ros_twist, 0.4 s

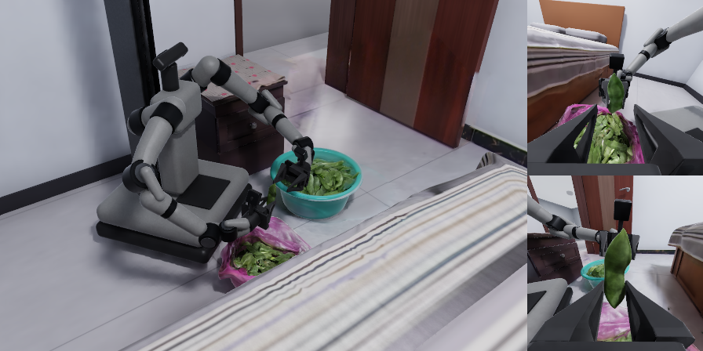R 411 -159 345, 28 96 8, 96 -27 -7, 32. L 436 -102 382, -32 -95 -4, -94 31 16, 56. Camera 827 -1398 1346, -27 78 -56, 94 33 0

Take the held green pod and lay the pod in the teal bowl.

right_twist: {linear: {x: 0.000, y: 0.000, z: 0.000}, angular: {x: 0.00, y: 0.00, z: 0.00}}
right_gripper: {position: 0.029}
left_twist: {linear: {x: -0.026, y: -0.089, z: -0.001}, angular: {x: 0.01, y: 0.06, z: -0.01}}
left_gripper: {position: 0.058}
